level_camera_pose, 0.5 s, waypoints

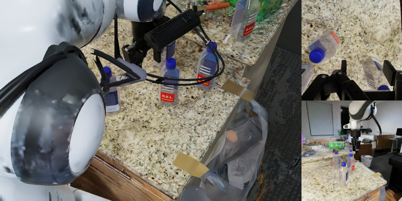R -7 639 616, 1 100 -2, -74 0 -68, 62. Camera 874, 0 79 61, 100 0 0
R498660404501600498426500432062

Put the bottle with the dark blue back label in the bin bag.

R469660412500600500425500434062
